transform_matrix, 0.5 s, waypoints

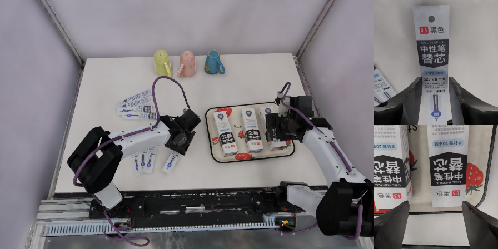R 241 -316 96, 46 1 -89, 4 -100 0, 73. L 218 75 49, 28 -9 -96, -48 -88 -5, 34. Camera -115 39 907, 46 0 -89, -3 -100 -1
right matrix: 0.889 0.042 0.455 0.241 0.040 -0.999 0.015 -0.316 0.456 0.005 -0.890 0.096; gripper: 0.073
left matrix: 0.835 -0.477 0.275 0.218 -0.470 -0.878 -0.094 0.075 0.286 -0.051 -0.957 0.049; gripper: 0.034

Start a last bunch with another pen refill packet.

right matrix: 0.872 0.138 0.470 0.254 0.119 -0.990 0.071 -0.337 0.476 -0.006 -0.880 0.088
left matrix: 0.767 -0.583 0.270 0.229 -0.551 -0.813 -0.190 0.044 0.330 -0.003 -0.944 0.041; gripper: 0.029
